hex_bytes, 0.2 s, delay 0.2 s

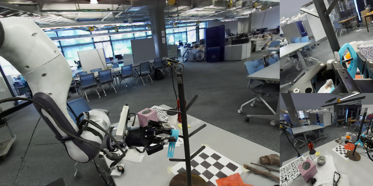R 66 309 421, 98 -5 -19, -16 32 -93, 33. Camera 609, -5 31 95, 99 16 0

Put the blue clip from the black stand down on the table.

8B57F970D800800800FEB
